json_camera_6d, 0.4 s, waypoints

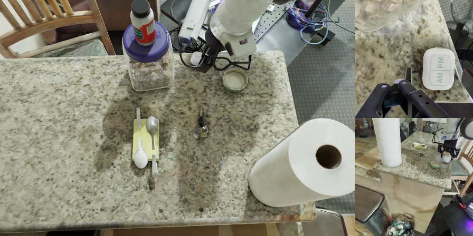R 78 -176 828, -25 26 93, 33 -88 33, 69. Camera 733, 0 -36 -93
{"arm": {"position": [0.078, -0.176, 0.828], "rotation": [-0.910, -0.394, -0.133, 0.334, -0.883, 0.330], "gripper": 0.069}}

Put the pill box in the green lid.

{"arm": {"position": [0.071, -0.179, 0.837], "rotation": [-0.901, -0.407, -0.152, 0.340, -0.878, 0.336], "gripper": 0.069}}
